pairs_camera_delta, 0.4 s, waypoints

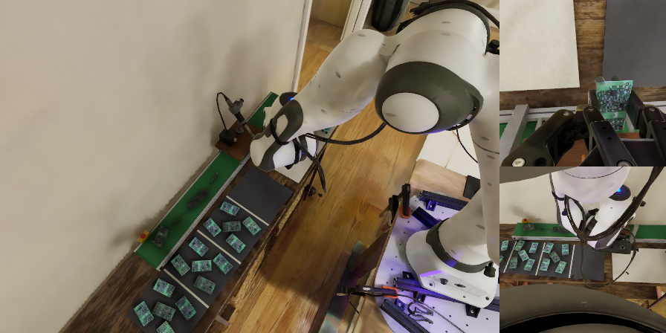R 54 -31 1049, -16 39 90, -62 67 -40, 33. Camera 993, 0 -51 -86

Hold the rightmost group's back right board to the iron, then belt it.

position x=+10 y=-23 z=+6 rotation rx=-0.1 ry=-0.5 rz=-0.6 grip=-33
